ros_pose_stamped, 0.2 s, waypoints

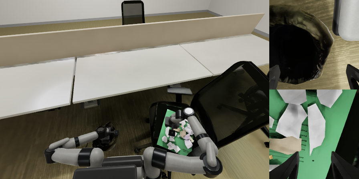R 278 -349 585, 1 -1 -100, 30 95 -1, 43. L 295 174 395, -2 -1 -100, -100 0 2, 89. Camera -117 -48 1466, 68 -4 -73, -6 -100 0
right_pose: {position: {x: 0.2777, y: -0.3487, z: 0.5854}, orientation: {x: 0.151, y: 0.988, z: -0.006, w: 0.006}}
right_gripper: {position: 0.0433}
left_pose: {position: {x: 0.2954, y: 0.1742, z: 0.3948}, orientation: {x: 0.706, y: -0.708, z: -0.004, w: 0.010}}
left_gripper: {position: 0.0889}

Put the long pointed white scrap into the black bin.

right_pose: {position: {x: 0.2773, y: -0.3458, z: 0.5690}, orientation: {x: 0.152, y: 0.988, z: -0.003, w: 0.001}}
right_gripper: {position: 0.0430}
left_pose: {position: {x: 0.2955, y: 0.1739, z: 0.3949}, orientation: {x: 0.706, y: -0.708, z: -0.004, w: 0.010}}
